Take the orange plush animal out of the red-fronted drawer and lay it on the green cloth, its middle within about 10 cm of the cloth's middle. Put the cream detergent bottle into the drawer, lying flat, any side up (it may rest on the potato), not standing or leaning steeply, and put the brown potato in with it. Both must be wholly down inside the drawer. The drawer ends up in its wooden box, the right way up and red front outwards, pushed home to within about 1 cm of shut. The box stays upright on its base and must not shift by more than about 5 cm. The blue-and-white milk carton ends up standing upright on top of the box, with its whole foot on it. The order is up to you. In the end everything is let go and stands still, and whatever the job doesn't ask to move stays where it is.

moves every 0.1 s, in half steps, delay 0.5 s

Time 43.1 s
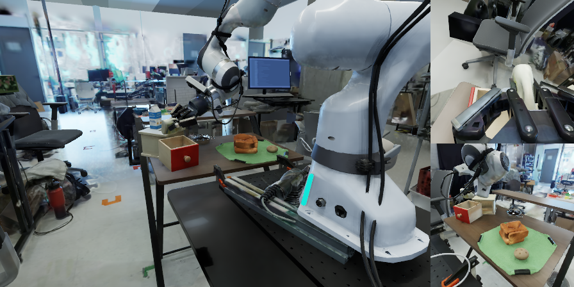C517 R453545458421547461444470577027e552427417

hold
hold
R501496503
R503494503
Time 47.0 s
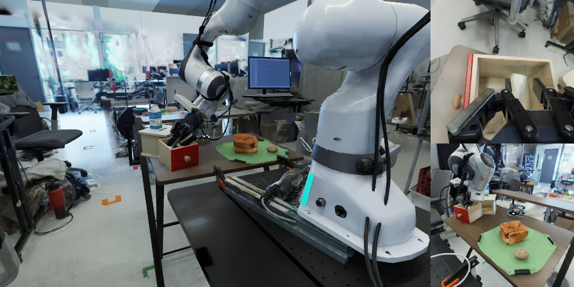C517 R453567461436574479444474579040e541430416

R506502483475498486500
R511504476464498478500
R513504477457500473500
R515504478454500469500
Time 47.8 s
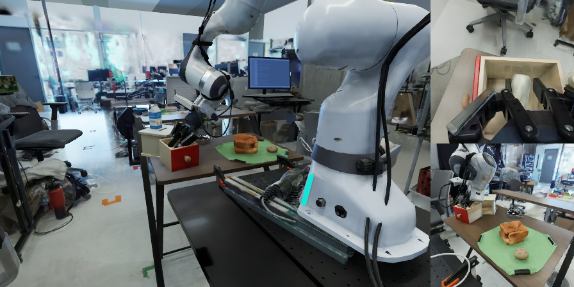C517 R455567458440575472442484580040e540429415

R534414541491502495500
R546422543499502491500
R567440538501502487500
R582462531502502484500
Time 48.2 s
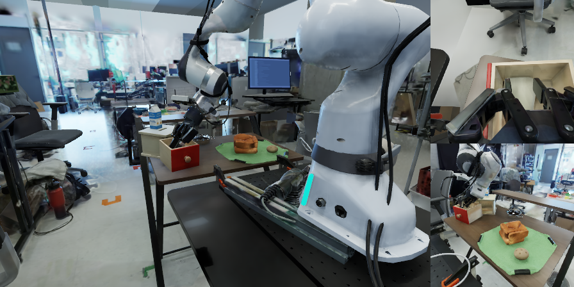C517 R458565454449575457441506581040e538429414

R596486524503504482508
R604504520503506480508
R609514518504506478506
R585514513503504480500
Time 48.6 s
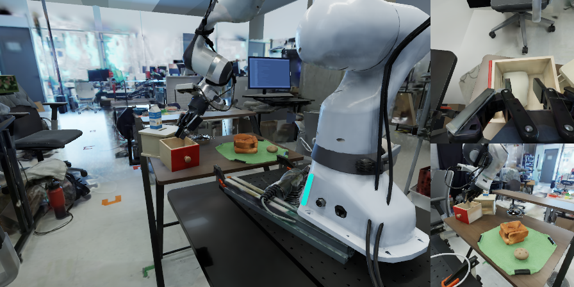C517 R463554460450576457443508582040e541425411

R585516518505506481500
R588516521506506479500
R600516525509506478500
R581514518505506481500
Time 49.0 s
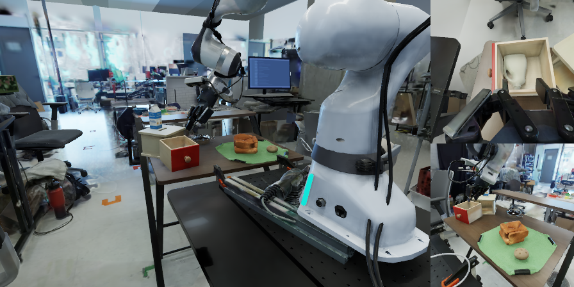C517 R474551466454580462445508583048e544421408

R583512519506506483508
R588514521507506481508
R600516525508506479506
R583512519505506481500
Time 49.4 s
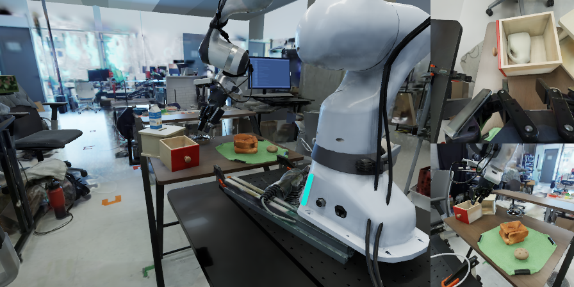C517 R486552469459585466447508584048e546419406

R585512520505506481505
R588512521507506481505
R598514525510506480500
R581512518506506483500
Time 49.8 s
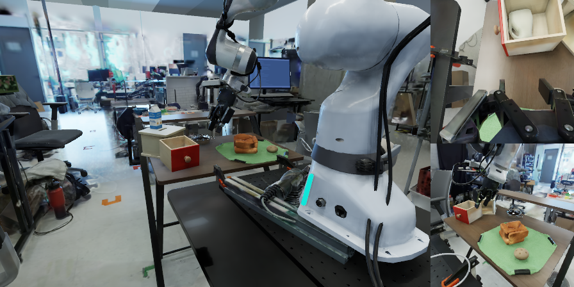C517 R497554473464589471450507586056e548417405

R583512519506506483500
R586514520507506481500
R598516525508506479500
R579514517505506482500
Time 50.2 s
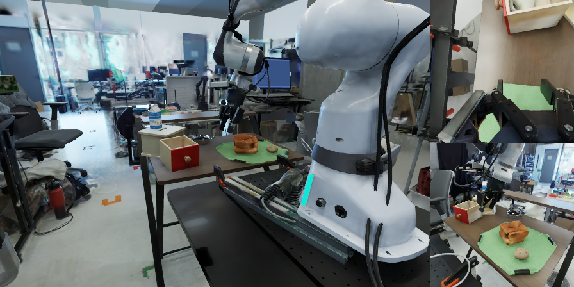C517 R508555477469592476452506588061e549416404

R583514519506506483508
R586514522507506481508
R597516526508506479506
R578514519506506483500
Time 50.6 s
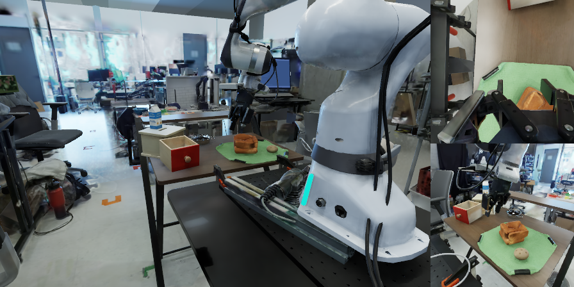C517 R520556480475595482455505589061e551416404

R580516520506506483505
R586520522507506481505
R591522524508506479500
R578522521505506482500
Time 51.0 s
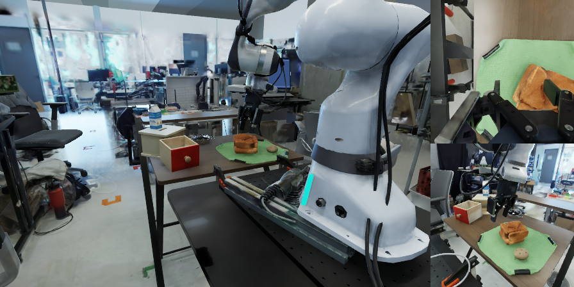C517 R531558484481597487457503590069e552416404

R570524518504506484500
R561526519503504486500
R557528518503504486500
R554530516502504488500
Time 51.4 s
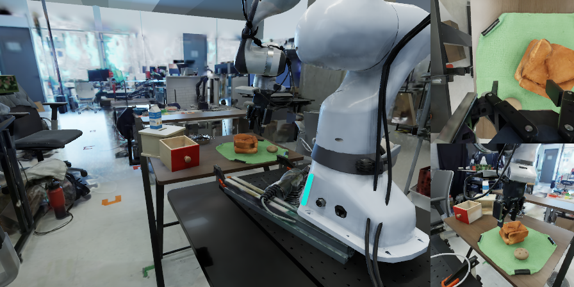C517 R542559488487599493460501592074e554416404

R546528513501504487500
R540526513500502489500
R536524512500502489500
R534524513499502491500
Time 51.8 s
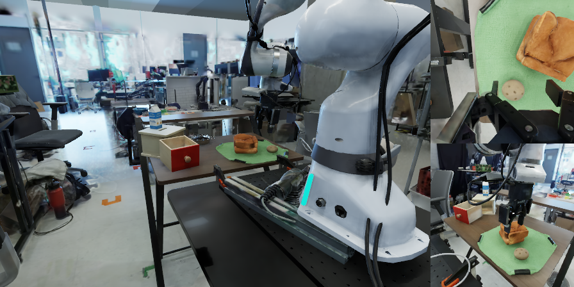C517 R551559490492600497462500592074e555416404

R534524511499502491500
R534524511499502491500
R530522511499502491500
R524522509499502491500
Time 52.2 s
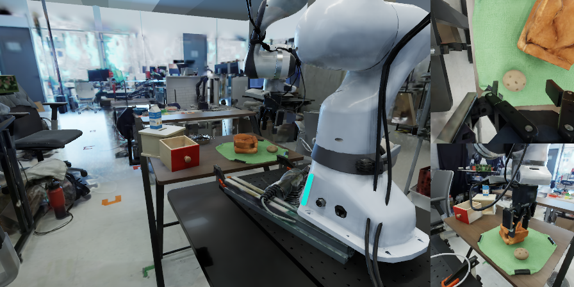C517 R556560492495600499463499593074e555416405

R519520507498502493500
R515520506498500493500
R516520504496500494500
R516520504496500494500
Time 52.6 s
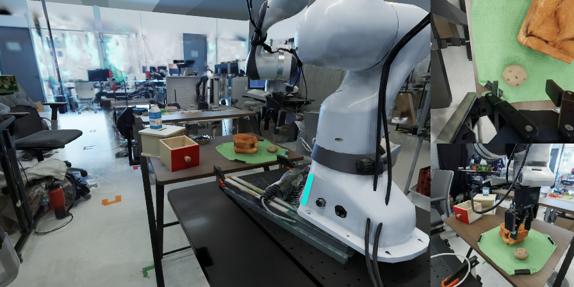C517 R559561492496600501464498593074e555417406

R513518505498500495500
R510512508
R505506510
R501500509
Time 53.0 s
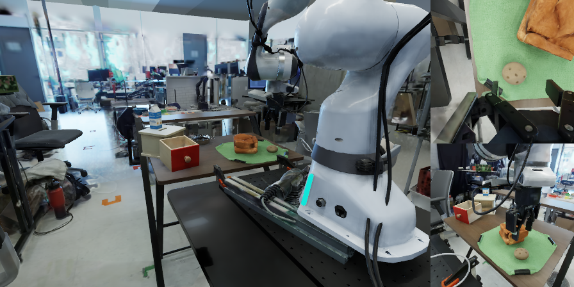C517 R559561493497600501464498593074e555417406

R500498506
R499496502
R498498499
R497498497
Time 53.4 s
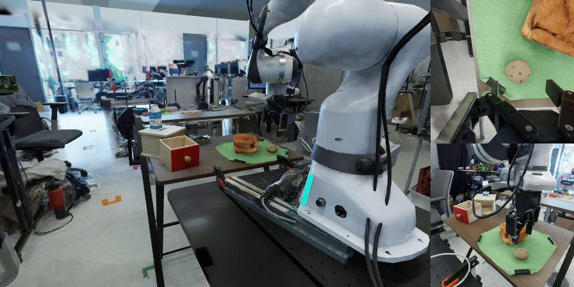C517 R561564492500600500464500593074e555418408

R497498497
R497498497
R497498497
R498498495
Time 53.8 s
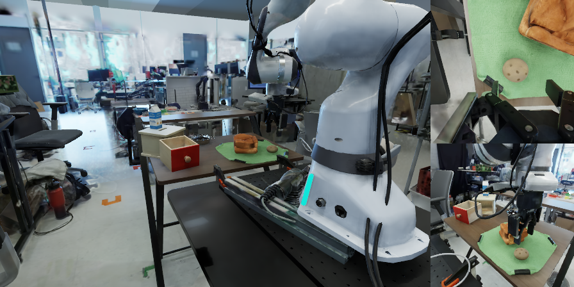C517 R561564494500600501464500593074e555419408

R498498495
R497498497
R497498497
R497498497
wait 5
R500524506
R499550513503500503500
R501574513
R504592517
R506592517
R505586519
R503568520
R503554520
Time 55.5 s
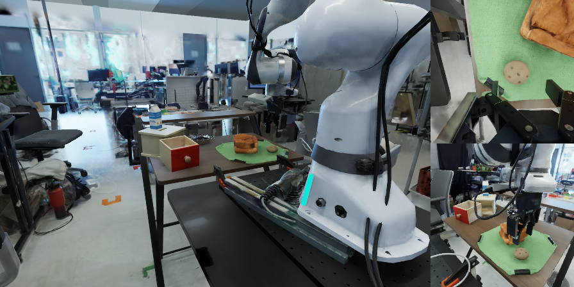C517 R561566493499600500464500593074e555420410

R503540520
R504532519
R506522513
R505514508504498500500
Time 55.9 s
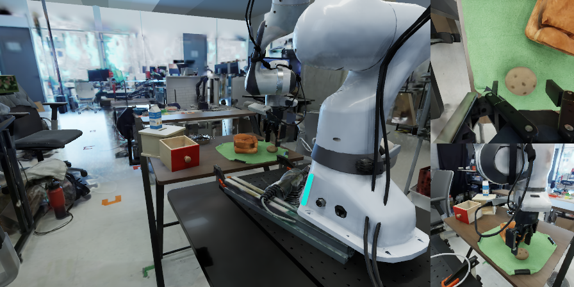C517 R561576493499600499465501594074e555425415

R506512507504498500460
R506512507504498500460
R506512507504498500460
R506512507504498500460
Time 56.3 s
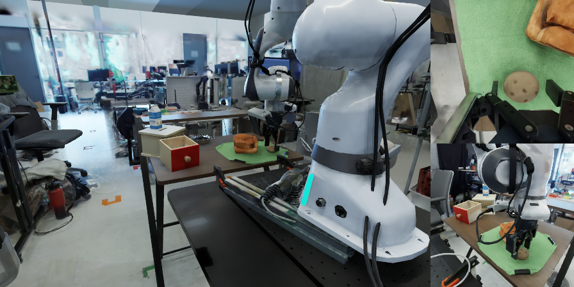C517 R561580493499600499465501594074e555428418

R506512507504498500460
R506512507503498499460
R505510504502500501460
R504508501500500500460
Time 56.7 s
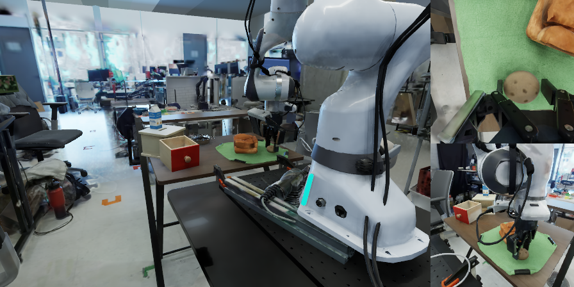C517 R561581493499600499465501594057e555428418

R504506501
R504506501
R504506501
R504506501
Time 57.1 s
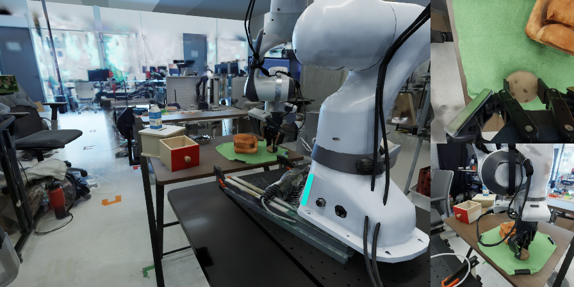C517 R561581494499600500464499593045e554429419

R505468481497500497490
R509428460494500493490
R502394456496496494490
R490364453495492496490
R451352466497482501490
R423354477500472504490
R408386467500470504490
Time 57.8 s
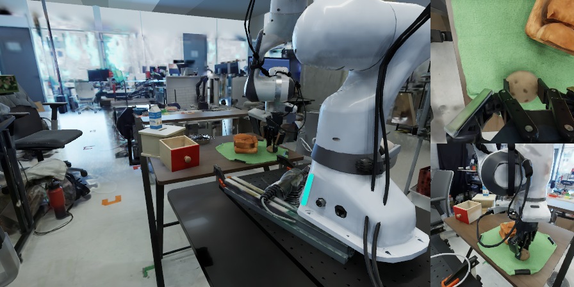C517 R562581494499600501464499593045e554428418

R405420453499470502490
R406448438497470501490
R430466441496476499490
R432472444498478499490
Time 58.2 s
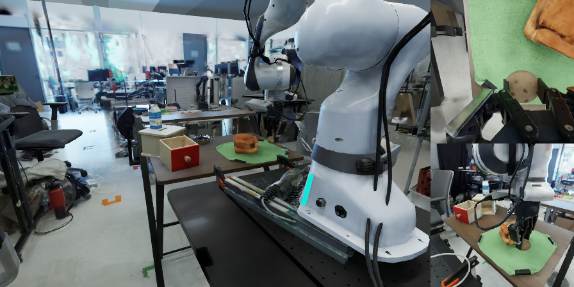C517 R560567494501600501457499590045e553421410

R430472448498478499490
R419472448500476500490
R434474453501480498490
R432474455503478499490
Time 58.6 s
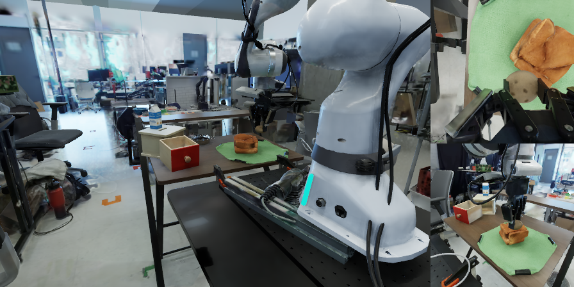C517 R545557492499600503445497583045e552415402

R430476454503478499490
R420476452503476499490
R435476458503482499490
R433476457503480499490
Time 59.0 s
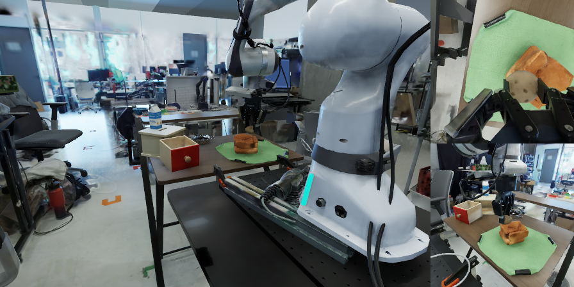C517 R534557487499600502436498577045e549414400

R431476456504480500490
R421476455504478500490
R437476459503482499490
R435476458503482499490
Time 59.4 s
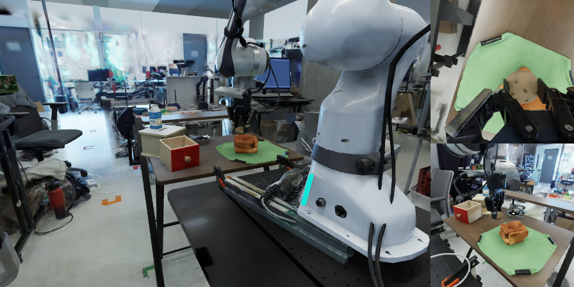C517 R522557482499600503427497569045e547413398

R432476459503482499490
R422476457504478500490
R436478465504482500490
R434478466505482498490
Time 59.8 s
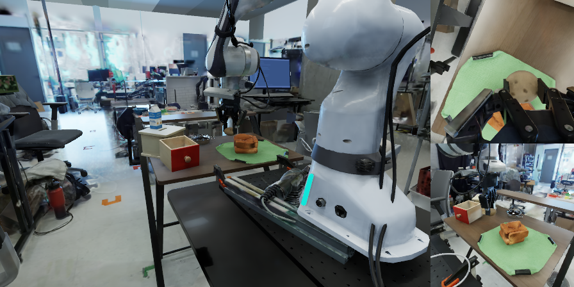C517 R511557478498600503420496560045e544413396

R431478467503482497490
R421480466503480497490
R433480474503484499490
R428482475503484497490
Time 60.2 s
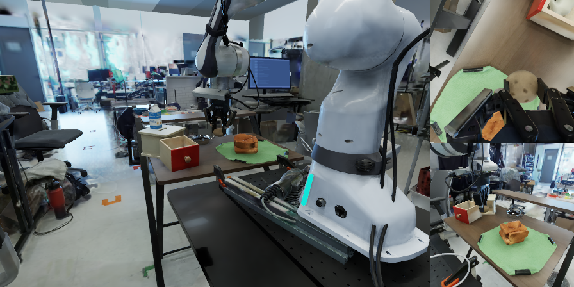C517 R499556473497600504414495551045e542413395

R426486476503482497490
R420488474503480497490
R431490478501484496490
R439490481501486496490
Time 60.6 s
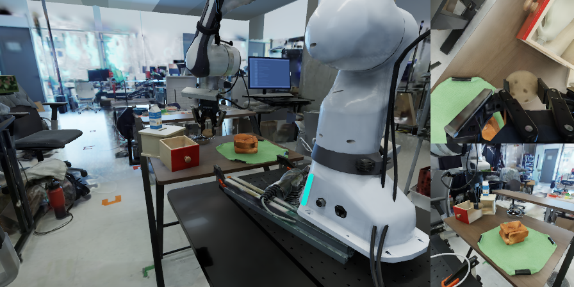C517 R489556469496600505409494541045e539413393

R448490484501488496490
R456488487502490494490
R461488489502492494490
R468486490502492494490
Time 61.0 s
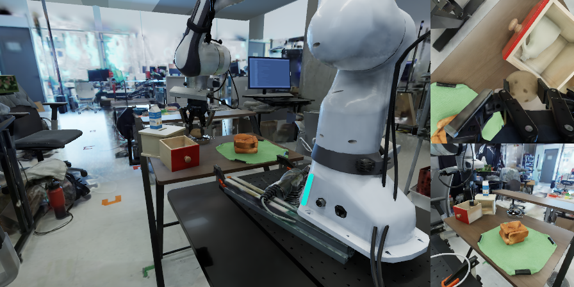C517 R477555464495600506405493532045e536413393

R474486490500496496490
R479486492500496496490
R481486493500496494490
R483486494500496494490
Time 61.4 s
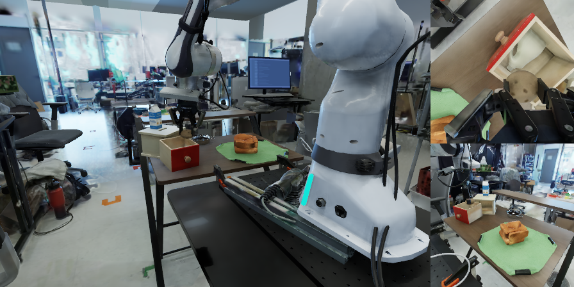C517 R469555462494600506403492525045e534415393

R482486491500496494490
R486486492
R491486495
R497486497
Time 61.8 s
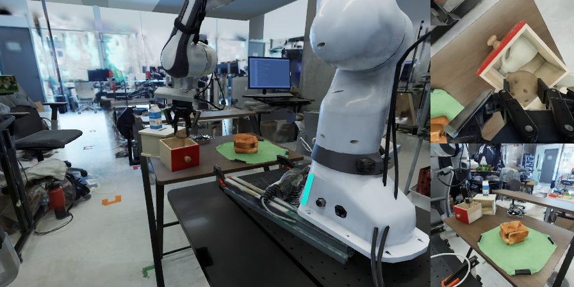C517 R465555461493600507403492521045e532415393

R501488498
R503488497
R501488498
R501490498
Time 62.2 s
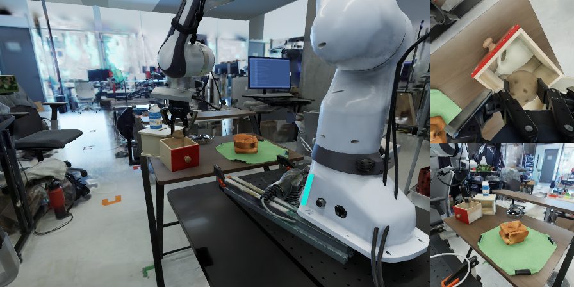C517 R462555460493600507402492519045e531416393

R501490496
R503494497
R503494497
R505494498
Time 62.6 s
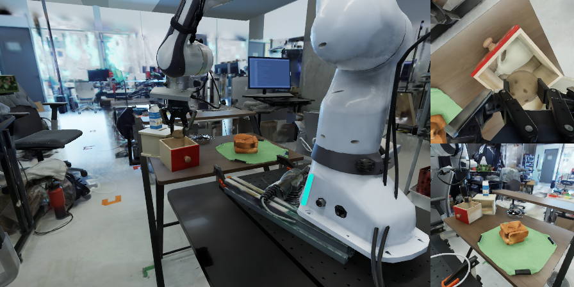C517 R462554460495600507402494518045e531416393

R505496498
R505496498
R505498498
R505500498
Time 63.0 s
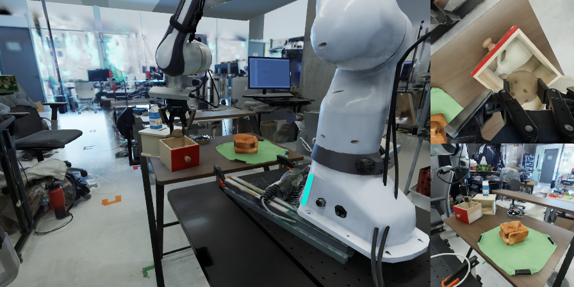C517 R462554460496600507402495519045e531416393

R505502498
R505502498
R503502497
hold
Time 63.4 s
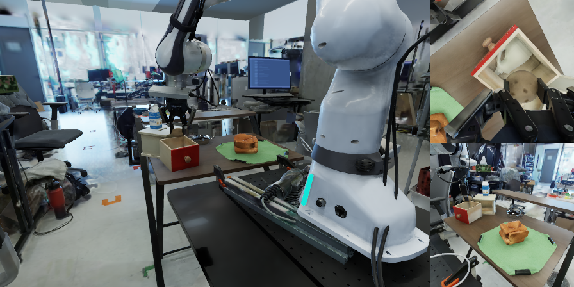C517 R461553460496600507402495519045e531416392

hold
hold
hold
hold
R493522508
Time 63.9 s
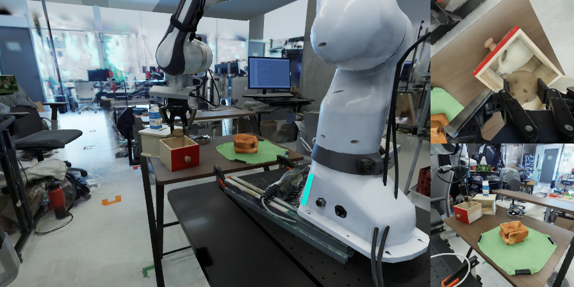C517 R462553459496600507402495519045e531415392

R488544515504500501490
R487562518
R488578521506502502490
R490584520
R490586522
R490584522
R486582525
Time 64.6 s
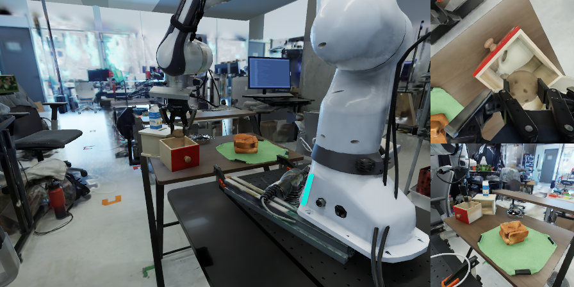C517 R462554459496600507402495519045e531416393

R486562525503502499516
R484542526503500497516
R484526524505500498516
R484516524504502500510
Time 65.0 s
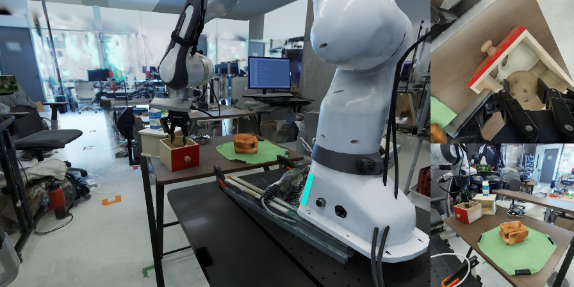C517 R462564459495600508402494519045e527420397

R486514520
R488514519
R490514515
R492514510
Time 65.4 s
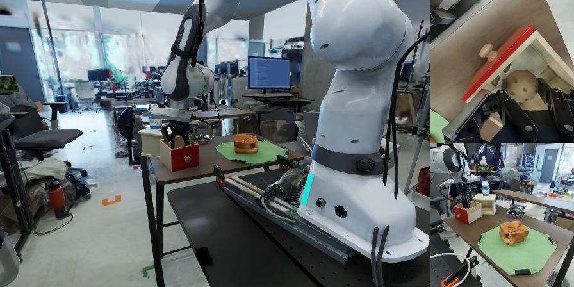C517 R462571460495600507402494519055e524424400

R495510507
R499504502
R502504501
R504504500
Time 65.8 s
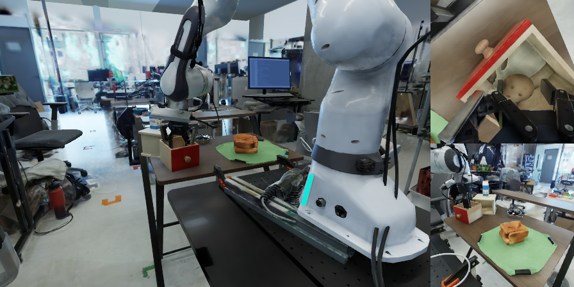C517 R461572461495600509402494520061e523425400

R516464485497500497500
R529422470
R541390454497486497500
R552364436498474495500
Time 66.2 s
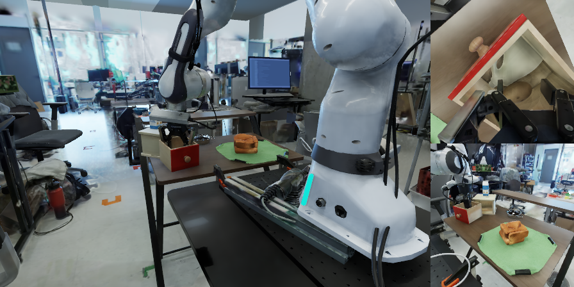C517 R460572463495599510402493520061e522426401

R547386434501460496500
R539418438505452498500
R542452435507446498495
R547474434509444499495
